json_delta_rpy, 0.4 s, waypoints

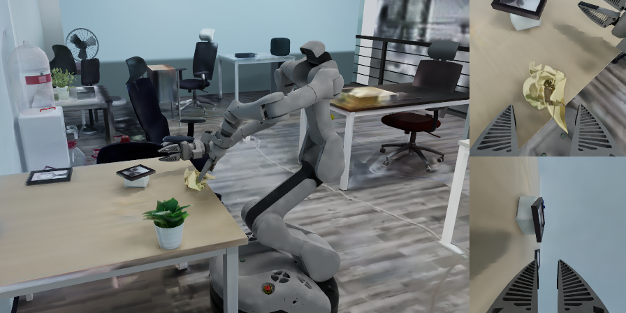R 498 -384 93, 99 14 0, 0 0 100, 37. L 336 -97 74, 33 -29 -90, -64 -77 1, 118. Base. Camera 831 1707 846, -32 -88 -34, -94 34 0

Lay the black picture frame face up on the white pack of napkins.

{"right": {"position": {"x": 0.1, "y": 0.0, "z": -0.1}, "grip": 0.32}, "left": {"position": {"x": -13.5, "y": 13.2, "z": 37.7}, "rotation": {"roll": 0.3, "pitch": 0.1, "yaw": -0.1}, "grip": 1.00}, "base": {"forward": -0.2, "left": 0.1, "turn_left": 0.0}}
